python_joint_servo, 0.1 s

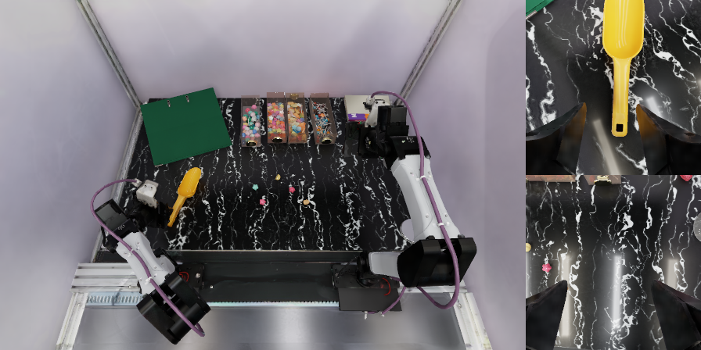R joints 2 74 72 -45 -4 3, 333 -277 238, 69 10 -72, 6 -100 -8, 87. L joints 44 40 20 -33 51 47, 202 344 98, 82 -28 -50, -34 -94 -3, 56. Camera -178 6 956, 50 1 -86, 1 -100 -1
right.servo_j([0.038, 1.289, 1.263, -0.788, -0.068, 0.044])
right.gripper.move(0.087)
left.servo_j([0.772, 0.690, 0.346, -0.570, 0.893, 0.826])
left.gripper.move(0.056)

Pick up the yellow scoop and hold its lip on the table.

left.servo_j([0.773, 0.679, 0.339, -0.594, 0.944, 0.835])
left.gripper.move(0.055)
